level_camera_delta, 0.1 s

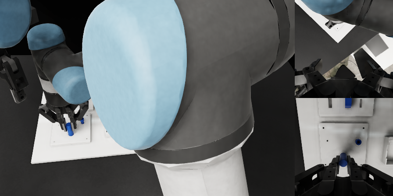R -213 641 543, 0 100 0, 99 0 13, 15. L -273 402 435, -2 100 -1, 77 1 -64, 85. Camera 697, 1 70 71, 100 -1 0

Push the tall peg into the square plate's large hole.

R500498500500500500537 L500500500
